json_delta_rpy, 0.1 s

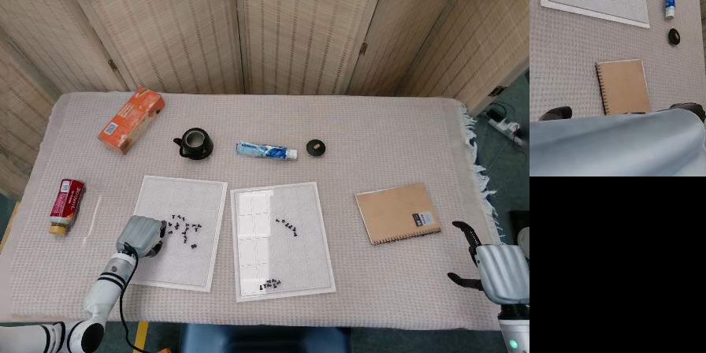R 332 -424 196, 49 42 -77, 85 -5 52, 103, tips -17 69 145, -20 159 147, -29 79 93, -42 84 75, -56 85 63. L 411 281 23, 0 -31 -95, 98 -18 6, 17, tips 6 98 114, 25 117 142, 24 81 82, 39 86 72, 57 83 68. Camera 208 -20 875, 42 1 -91, -2 -100 -2

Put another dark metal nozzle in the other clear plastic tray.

{"left": {"position": {"x": -0.3, "y": -0.3, "z": -1.5}, "grip": 0.23}}
